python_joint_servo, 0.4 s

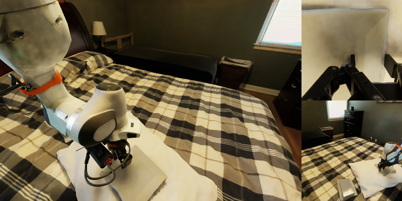R joints -29 25 8 -143 -19 168 11, 433 -136 80, -1 0 -100, 27 96 -1, 52. Camera 176 -396 605, 75 38 -54, 47 -88 4
arm.servo_j([-0.507, 0.433, 0.144, -2.500, -0.325, 2.929, 0.200])
arm.gripper.move(0.052)

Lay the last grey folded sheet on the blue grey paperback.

arm.servo_j([-0.475, 0.493, 0.116, -2.473, -0.342, 2.971, 0.221])
arm.gripper.move(0.000)
